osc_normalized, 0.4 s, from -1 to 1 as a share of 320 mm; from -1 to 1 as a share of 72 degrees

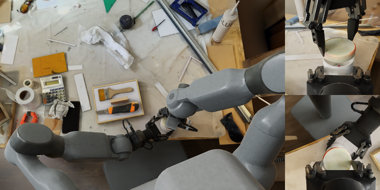R 276 -151 86, 0 0 -100, 67 75 0, 75. L 275 -152 22, 14 -86 -48, -99 -16 0, 71. Camera 127 41 1193, 26 -11 -96, -38 -93 0

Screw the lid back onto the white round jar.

[-0.003, 0.004, -0.025, 0.000, 0.000, 0.000, 0.23, 0.000, 0.000, 0.000, 0.000, 0.000, 0.000, 0.31]
